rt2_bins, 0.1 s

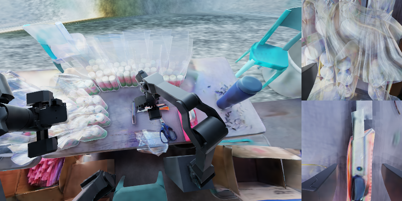R 337 -31 34, 0 1 -100, 99 11 0, 45. L 223 318 236, 21 8 -97, -96 -17 -22, 86. Camera 81 4 635, 44 -5 -89, -10 -99 0

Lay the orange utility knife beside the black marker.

0 128 128 126 128 128 128 123 128 128 128 128 128 128 0
